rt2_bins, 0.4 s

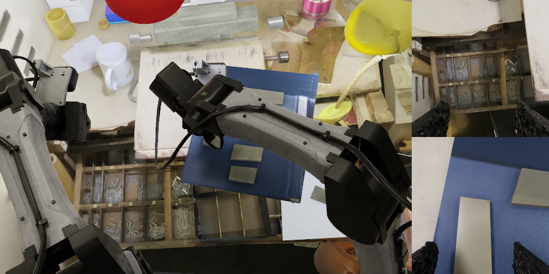R 350 95 153, 63 -3 -77, -3 -100 1, 59. L 258 352 232, 48 -1 -88, 0 -100 1, 50. Camera -111 24 816, 51 11 -86, 7 -99 -8

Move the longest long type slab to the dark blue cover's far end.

0 130 128 121 128 128 128 98 128 128 128 128 128 128 118
